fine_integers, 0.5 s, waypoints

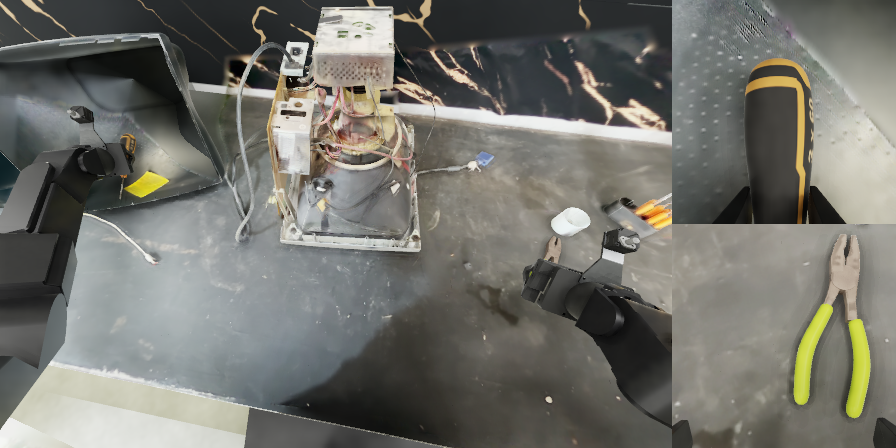R 366 -344 92, 58 -24 -78, -38 -93 0, 81. L 680 531 55, 74 14 -66, 18 -98 -1, 25. Base. Camera 220 27 540, 50 0 -87, 0 -100 0
36642,-34448,9222,27962,-5492,9861,8087,67982,53104,5475,-27752,-2393,-12579,2481,0,0,0

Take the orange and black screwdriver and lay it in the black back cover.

36639,-36107,8560,27440,-6948,9500,8234,68607,53266,4472,-27803,-2467,-12526,0,0,0,-2
